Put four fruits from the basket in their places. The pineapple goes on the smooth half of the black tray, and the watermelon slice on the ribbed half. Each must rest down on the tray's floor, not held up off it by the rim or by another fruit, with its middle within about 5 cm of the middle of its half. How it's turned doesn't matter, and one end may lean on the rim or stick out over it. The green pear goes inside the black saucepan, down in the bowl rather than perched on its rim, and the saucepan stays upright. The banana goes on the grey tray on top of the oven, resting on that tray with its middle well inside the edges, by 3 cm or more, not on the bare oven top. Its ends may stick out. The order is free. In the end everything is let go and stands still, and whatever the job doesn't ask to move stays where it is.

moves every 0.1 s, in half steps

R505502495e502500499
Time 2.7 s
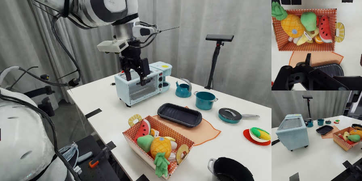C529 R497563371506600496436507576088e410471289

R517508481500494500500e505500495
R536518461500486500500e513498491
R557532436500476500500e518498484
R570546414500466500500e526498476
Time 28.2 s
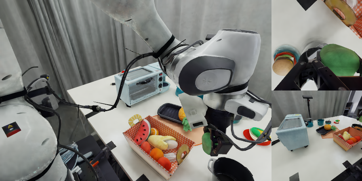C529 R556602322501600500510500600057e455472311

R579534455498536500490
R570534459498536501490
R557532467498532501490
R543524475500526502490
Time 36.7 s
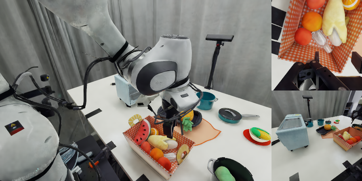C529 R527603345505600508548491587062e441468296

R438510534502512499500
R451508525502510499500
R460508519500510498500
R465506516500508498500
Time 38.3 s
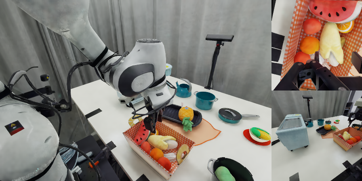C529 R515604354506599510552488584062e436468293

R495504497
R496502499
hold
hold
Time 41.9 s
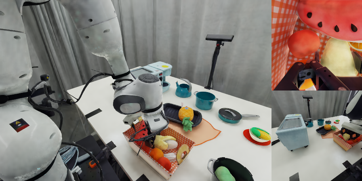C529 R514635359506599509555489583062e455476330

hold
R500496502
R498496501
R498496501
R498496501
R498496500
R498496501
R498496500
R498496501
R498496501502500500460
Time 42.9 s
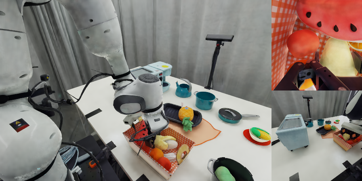C529 R514635360507599509555489583061e455476330

R498498501502500500460
R498498500502500500460
R498498500500500500460
R496500499500500500460
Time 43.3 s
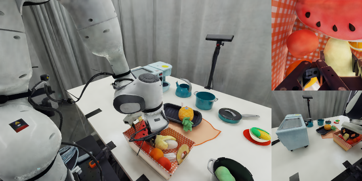C529 R514634360507599510555488583046e455476330

R496500499500500500460
R496500499500500500460
hold
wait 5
R503476497
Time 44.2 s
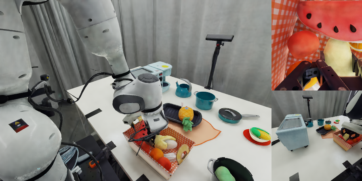C529 R514634360507599510555488583046e454476329

R505454497
R505414497
R496382501
R488358507503502505490e433452309
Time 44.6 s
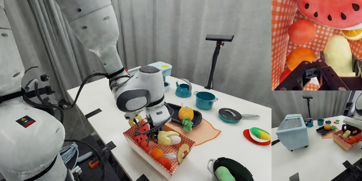C529 R517625359509599508553489584046e450472320

R483340510505504505490e422462294
R478338530505494505490e425476317
R477344546503482505490
R475364568499470504490
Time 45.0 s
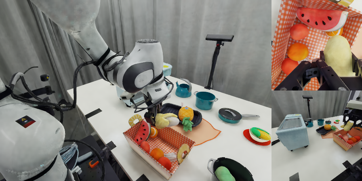C529 R515603365507599512547486587046e441468297

R477384587495464503490
R476400599494458501490
R479408606492454500490
R480412606491454502490
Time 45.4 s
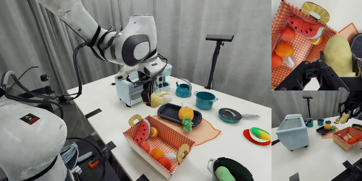C529 R510587380505599514528485595046e438468290

R482412609493454502490
R483414613493454504490
R484418616491452504490
R485436612491456502490
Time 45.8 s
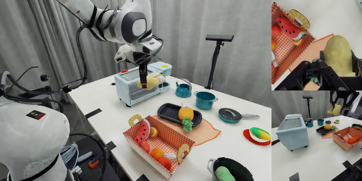C529 R505572396502599516505484599046e439468293

R489454606489460502490
R492468601489464502490
R493480599489466502490
R492488601489466502490
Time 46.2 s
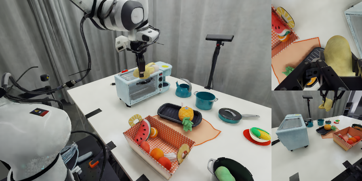C529 R502565410499599516486484598046e440468301

R492492603489466502490
R489500604488466499490
R490508609490466500490
R488512608490466500490
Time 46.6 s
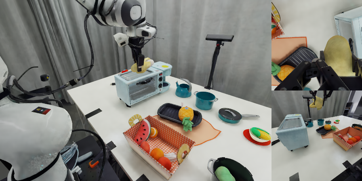C529 R499563423497599516469484594046e441469313

R488520608490466500490
R488526608490468500490
R488530608490468500490
R486532610490470498490
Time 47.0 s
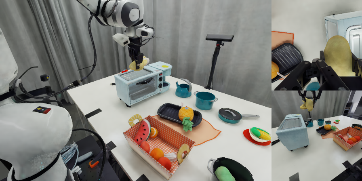C529 R496565437494599515455484588046e442472325

R486534610490472498490
R484534609490472498490
R484534609490474498490
R484536609490474498490
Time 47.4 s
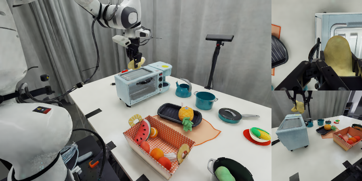C529 R492568451494599513443485581046e442477338

R484538609490474498490
R484546607492468500490
R488550602492462500490
R494550585492466500490
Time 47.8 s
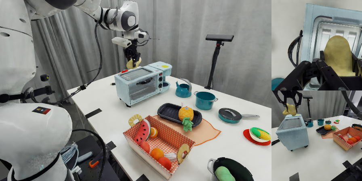C529 R488572465492599512432486572046e443484349

R500558560492476498490
R501562537492486498490
R501562523492492500490
R500556516494496501490
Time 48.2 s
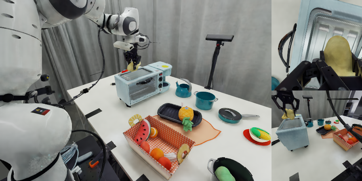C529 R488578469492599509427488567046e444489355

R501548515
R501538515
R500534516
R500536516
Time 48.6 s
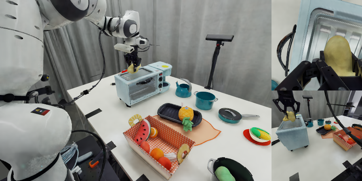C529 R488581469491599508427488567046e444490357

R500538516
R501542515
R501538515
R501534513
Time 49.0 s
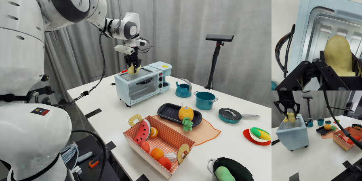C529 R488584469491599508427488567046e444491357

R499530512
R499528512499498498520
R499526512499498498520
R500526510499498498520
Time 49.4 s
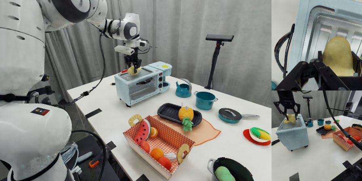C529 R489584470491599508427488567057e444491358

R500526510499498498513
R500526510
R498524508
R498516508
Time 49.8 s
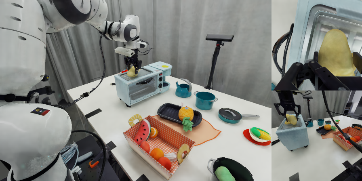C529 R488587470491599508426488566066e444492359

R501506506
R501498506
R501494504
R500494502
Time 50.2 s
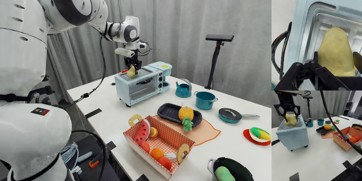C529 R489588471492599508426489566066e445493359

R499496498
R499500496
R501500494
R501500494
R501500494
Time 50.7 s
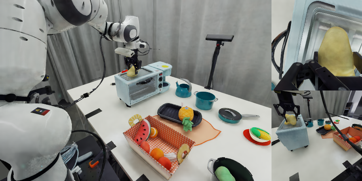C529 R489587471492599508426489566066e444493359

R499500494
R499500496
R497502495
R498468493
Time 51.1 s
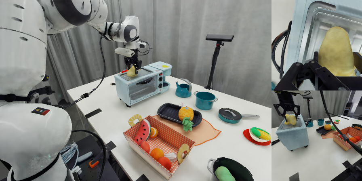C529 R489587471492599508426489566066e444493359

R500436492
R504400476500496502500
R506374458501494504500
R510386432502488507500
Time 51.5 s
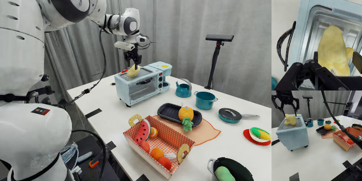C529 R489576469491599508425488565066e444490356

R515408413502482509500
R516438409502482509500
R514474399502482509500
R511498394502482509500
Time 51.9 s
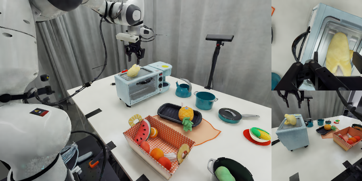C529 R493566459486599508421484559066e445484348

R505510394502482509500
R505520394504484507500
R505524396506486508500
R505524404509488506500
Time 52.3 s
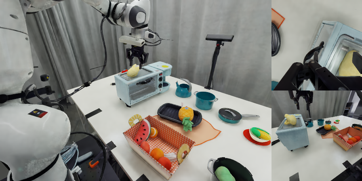C529 R495570444482598505417482553066e446479341

R506528407509488506500
R506530409511488507500
R505532413511488505500
R507532413511488505500
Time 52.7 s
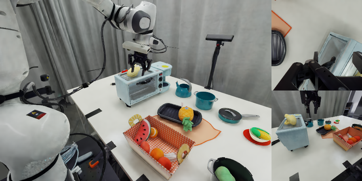C529 R498576431478597504415478547066e446476334

R507534413511488505500
R506530417511488505500
R506532415511488505500
R508532416511488505500
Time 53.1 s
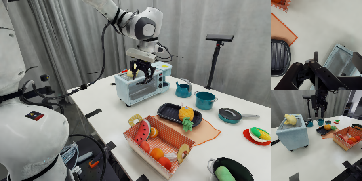C529 R500582419474596504413475542066e447474329

R507530419511488505500
R509530420511488505500
R510532418512488503500
R509530422512488503500
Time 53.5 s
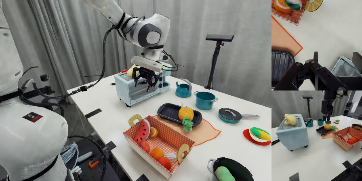C529 R502588406469595503411470536066e447473325

R509532420512488503500
R509532420512488503500
R510530424512488503500
R512532423512488503500
